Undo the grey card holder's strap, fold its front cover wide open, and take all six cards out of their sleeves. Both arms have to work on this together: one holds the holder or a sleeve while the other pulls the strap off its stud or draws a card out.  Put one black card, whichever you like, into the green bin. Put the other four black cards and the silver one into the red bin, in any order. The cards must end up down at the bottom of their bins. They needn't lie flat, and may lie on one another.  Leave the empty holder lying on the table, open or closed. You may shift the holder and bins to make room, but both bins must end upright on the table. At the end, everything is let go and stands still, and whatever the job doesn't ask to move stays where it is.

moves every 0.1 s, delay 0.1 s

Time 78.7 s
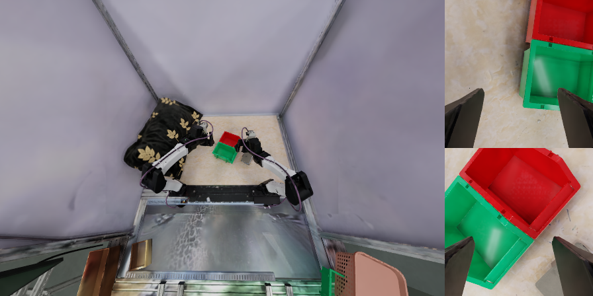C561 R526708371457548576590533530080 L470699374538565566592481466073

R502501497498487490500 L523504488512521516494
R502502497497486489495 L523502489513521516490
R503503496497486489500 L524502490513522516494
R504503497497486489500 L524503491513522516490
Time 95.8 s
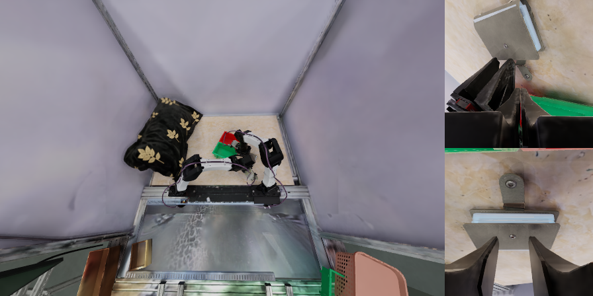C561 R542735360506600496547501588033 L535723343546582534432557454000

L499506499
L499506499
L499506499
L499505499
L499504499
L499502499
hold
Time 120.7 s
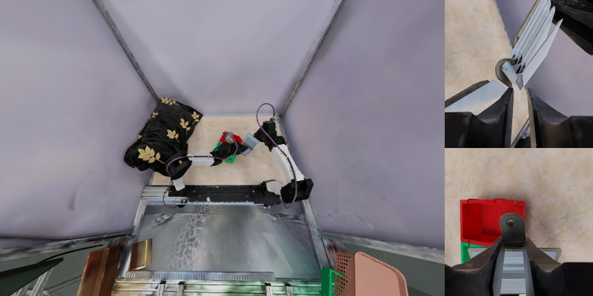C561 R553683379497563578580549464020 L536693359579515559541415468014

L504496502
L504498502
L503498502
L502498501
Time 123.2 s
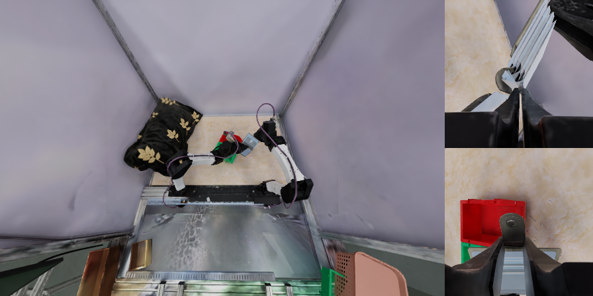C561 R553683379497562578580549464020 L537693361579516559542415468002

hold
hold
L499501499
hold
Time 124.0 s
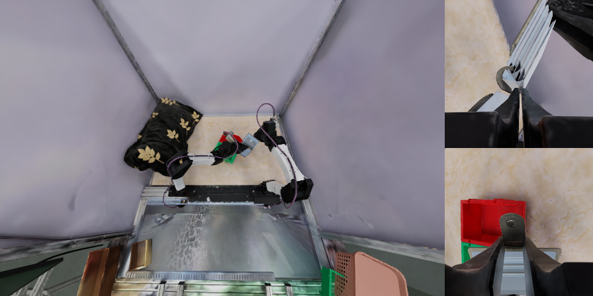C561 R552683379497562578580549464020 L537693360579514559540414467002

L495505495
L494506494
L493507494
L493507494
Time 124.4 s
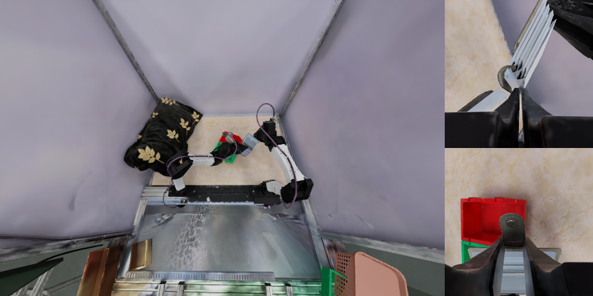C561 R552684378496563578580549465020 L536694360579512559539414466002

L493506495499500503500
L494505496498500503500
R501499501 L495505496498500504500
L495505496498500504500
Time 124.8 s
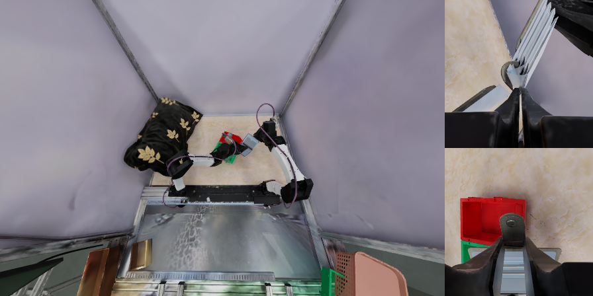C561 R552684378496563578580549464020 L536694359580512559538414466002

L495504496498500504500
R502499501 L495504496498500504500
L496504497498500504500
L497504498499500503500
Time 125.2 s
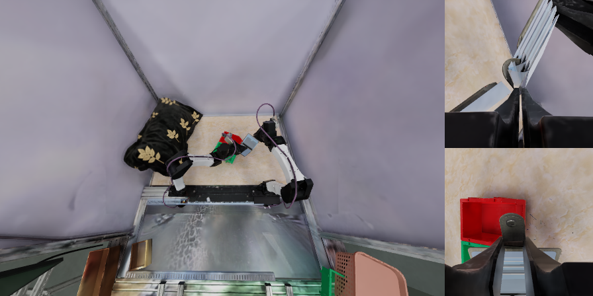C561 R552684378496563578579549464020 L535694359579513559539414467002

R501499501 L498504498
R501499501 L499504499
R502499501 L499503499
R501499501 L500503500
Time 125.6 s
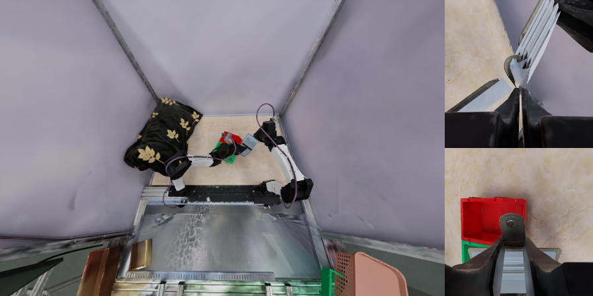C561 R552684378496563578579549464020 L534695359579514559540415467002

L500502500
hold
hold
hold
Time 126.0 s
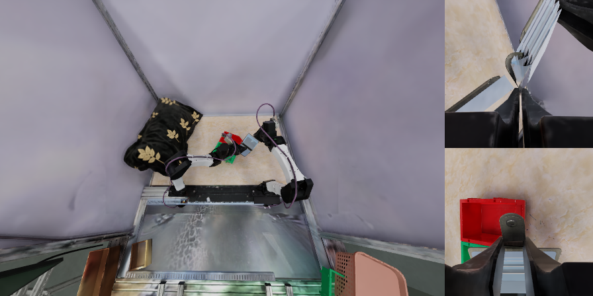C561 R552684378497563578579549464020 L534695358579515559540415467002

hold
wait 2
L501500501500499500514
L501499501500499500508
L502498503500500500506
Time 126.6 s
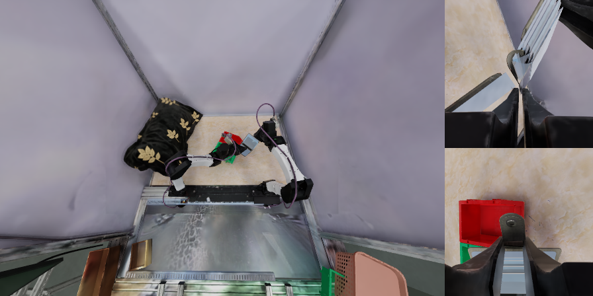C561 R553684379499562578580548463020 L534696359579516560542415468012

R497500499 L505495503
R497500499 L506493504
R497500499 L508491506
R496500499 L508489506500501497500
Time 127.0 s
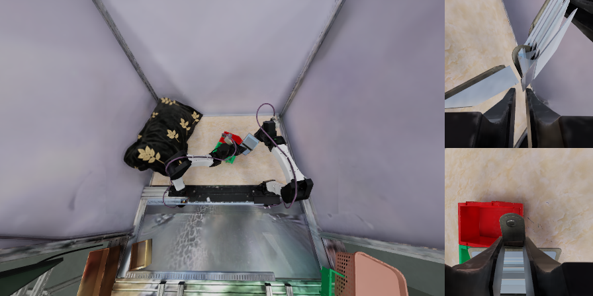C561 R553683379499562578580548463020 L534697359578518560544416468010

R497500499 L508488506501501497500
R497500499 L507491505501501497500
L507492504500501497500
L507492504500501497500
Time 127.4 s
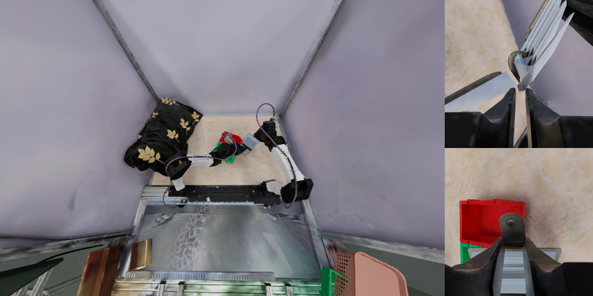C561 R553683379497562578580548464020 L534696359578517560543416468010

L507492504500501497500
L506493503
L504496502
L503497500
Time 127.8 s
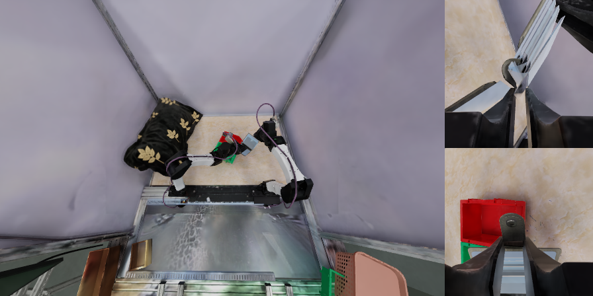C561 R552683379497562578580549465020 L536695360578516560542415467010

L502497499
L501497499
L501497499
L501497500
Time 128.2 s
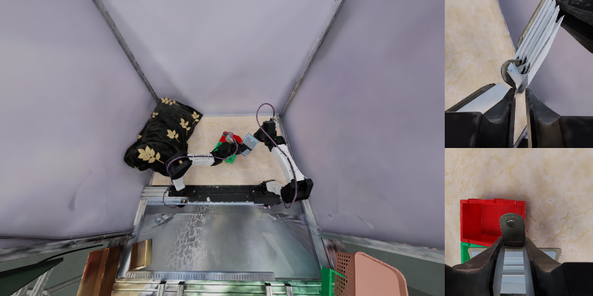C561 R552683379497563578580549465020 L536695360579516559542415468010

L500498500
L500498500
L500498500
L500498501
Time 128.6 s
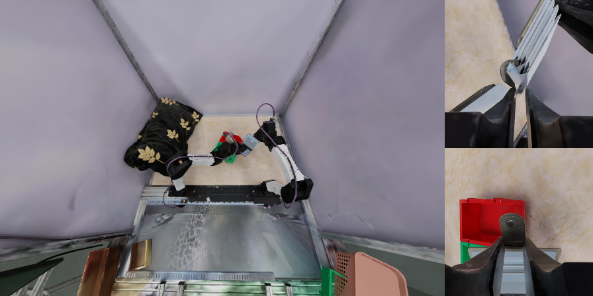C561 R552683379497563578580548464020 L536695359579516559541415468010

L500498501
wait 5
R501501500500501500506
L499499500
L499499500501499500495
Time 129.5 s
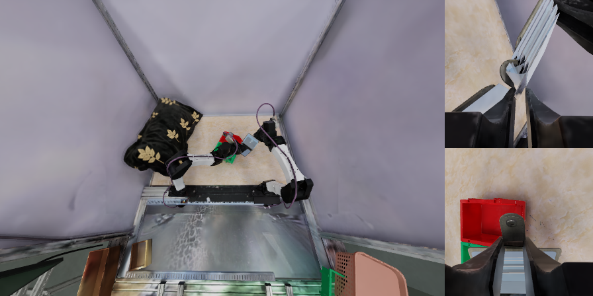C561 R552683379497563578580549464020 L536694359579516559541415468010

L499499499501500500495
L499499499500500500495
L499501499500500500495
R500503502497498500500 L499502499
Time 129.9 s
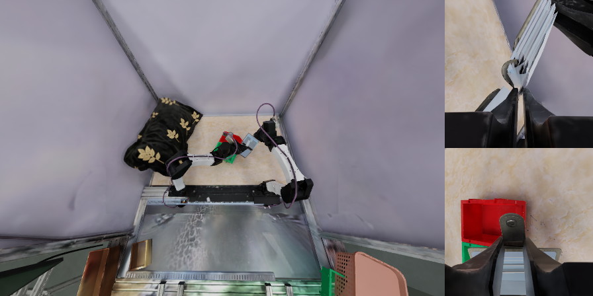C561 R552683379497563578579549464020 L537693359580514559540414467004

R500506504495497501500 L499503499
R498508506492495503500 L497504498500499502506
R498508506491493503500 L496505497
R497506505492493503500 L496506495
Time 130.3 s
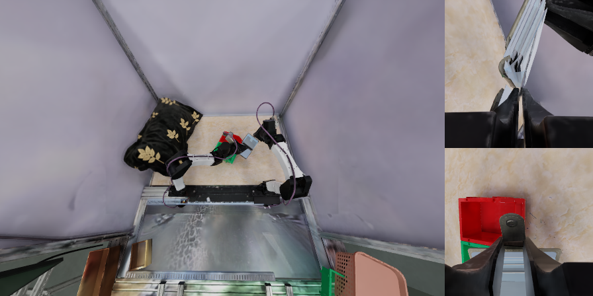C561 R552686380494568573579549462020 L537693359580514559539414467003

R497505505492492503500 L494506494
R496505504492491503500 L493506493
R496506504492491504500 L492506492
R496504501494492503500 L491506489
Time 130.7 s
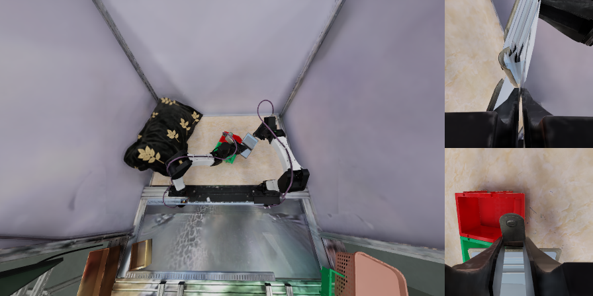C561 R552688383488573567578548461020 L536694359579514559540414467002

R496501498497494502500 L489505485500500502506
R496498496499495501500 L487504482
R496496496500495500500 L487504482
R497496497500496500500 L487504483
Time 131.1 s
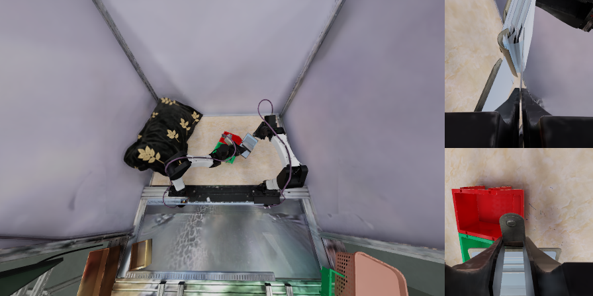C561 R552689383487575565578548460020 L534695355580514558540414467001

R497496497500496500500 L490503488500498501506
R497497497500496501500 L491502490
R498499497 L491501491
R498500497 L490501490
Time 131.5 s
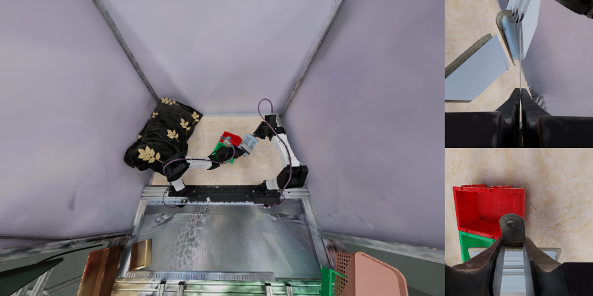C561 R552688383485575564580548463020 L533696352580515558540415467001

R499500498 L490501490
L490501490
L492500491
L494498492
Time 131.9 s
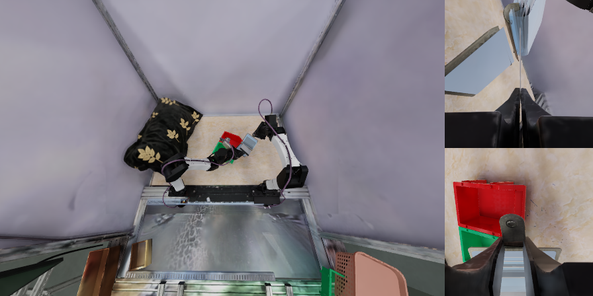C561 R551688383483575564580548464020 L531698350579516559541415467001

L495496495
L496496496
L495496496
L495496496
